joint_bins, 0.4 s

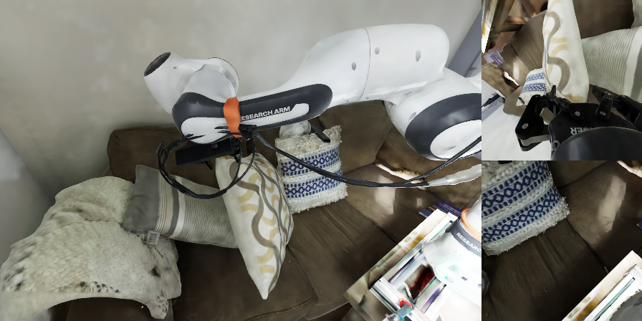R joints 57 56 -13 -47 -11 85 77, 521 483 622, 9 -46 -89, 50 79 -36, 88. Camera 56 706 986, 71 -43 -56, -50 -87 4

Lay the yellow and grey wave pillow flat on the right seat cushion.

124 133 129 134 130 125 127 255
